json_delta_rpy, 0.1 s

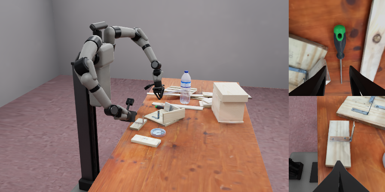R 279 -136 99, -1 85 -53, 100 1 -1, 0. L 332 291 94, 18 -2 -98, 1 100 -2, 34. Camera 923 -1647 847, -33 88 -34, 94 35 0

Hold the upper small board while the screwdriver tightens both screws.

{"left": {"position": {"x": -0.1, "y": -0.2, "z": -0.6}, "grip": 0.39}}
